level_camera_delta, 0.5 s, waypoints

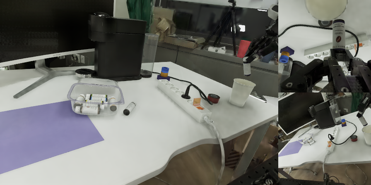R 459 120 702, -54 84 0, -3 -2 -100, 22. Camera 335, 5 42 91, 99 -12 0

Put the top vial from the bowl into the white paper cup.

R523510520502496511478
